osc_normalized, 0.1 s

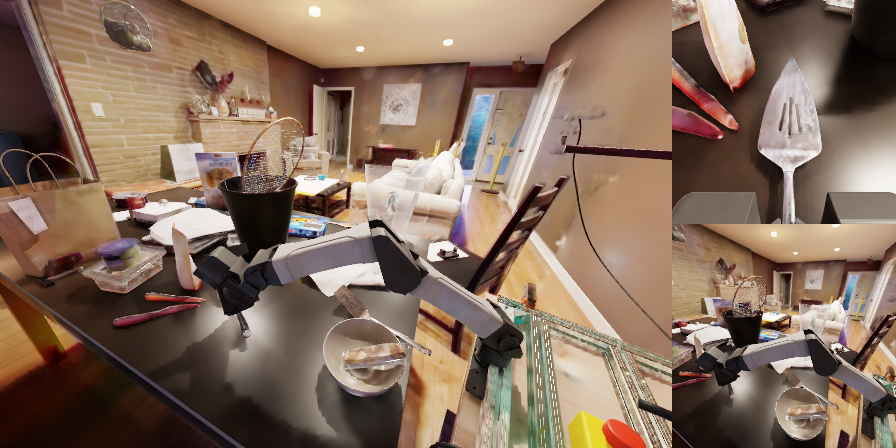R 558 277 31, 78 -22 -58, -26 -97 2, 9. Camera 84 504 486, 54 -74 -40, -80 -60 4

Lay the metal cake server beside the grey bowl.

[0.000, 0.000, -0.002, 0.000, 0.000, 0.000, 1.00]
